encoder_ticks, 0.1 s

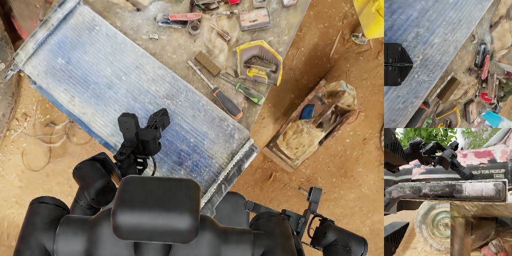R joints 47 -32 -15 -93 -55 51 81, 101 -219 22, 29 96 -2, 0 -2 -100, 95. L joints 24 13 -19 -139 45 49 38, 355 33 72, 69 -28 -67, -8 -95 31, 0. Camera 79 -70 1429, 17 1 -98, 5 -100 0
2579,1688,1874,987,1423,2630,2968,95,2316,2201,1833,463,2557,2610,2477,0

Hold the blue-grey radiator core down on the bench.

2568,1721,1888,947,1410,2652,2918,79,2321,2209,1824,490,2538,2581,2456,0
